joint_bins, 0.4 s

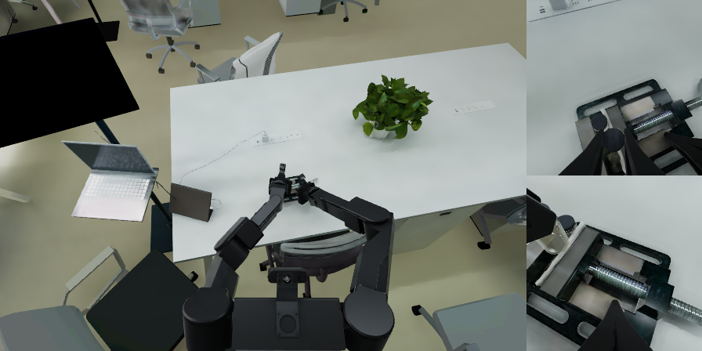R joints -69 23 108 -57 -88 -1 7, 626 -101 39, 62 46 -64, 59 -80 0, 0. L joints 47 3 -48 57 30 30 -47, 639 -25 96, 72 -15 -68, -18 -98 2, 18. Camera -82 46 1257, 55 1 -84, 0 -100 -1

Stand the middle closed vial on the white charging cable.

128 128 128 128 128 128 128 0 129 127 123 127 132 131 129 27
